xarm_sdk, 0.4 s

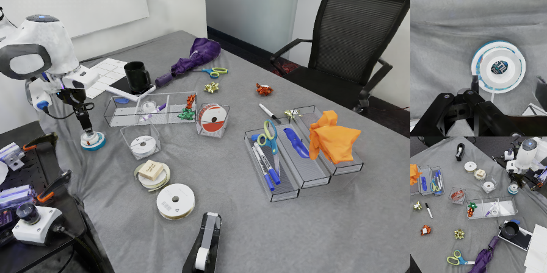R 310 25 72, -4 1 -100, 10 99 1, 65. Camera 259 -752 602, 41 62 -67, 80 -59 -6
arm.set_servo_cartesian([309.9, 25.4, 71.5, 179.6, -2.5, 174.2])
arm.set_gripper_position(630)

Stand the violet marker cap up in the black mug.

arm.set_servo_cartesian([307.5, 23.7, 90.6, 179.8, -1.9, 174.3])
arm.set_gripper_position(632)
